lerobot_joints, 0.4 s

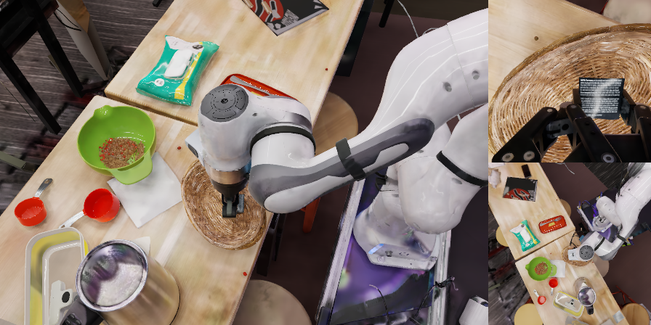R joints 11 -26 11 -150 6 125 -1, 362 149 75, 0 -1 -100, -31 95 0, 43. Camera 215 482 848, 17 -49 -86, -95 -33 -1
{"j1.pos": 11.0, "j2.pos": -26.0, "j3.pos": 11.1, "j4.pos": -149.9, "j5.pos": 6.0, "j6.pos": 125.1, "j7.pos": -0.8, "grip.pos": 48}

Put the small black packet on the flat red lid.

{"j1.pos": 11.0, "j2.pos": -29.2, "j3.pos": 10.4, "j4.pos": -147.5, "j5.pos": 6.0, "j6.pos": 119.5, "j7.pos": -1.1, "grip.pos": 3}
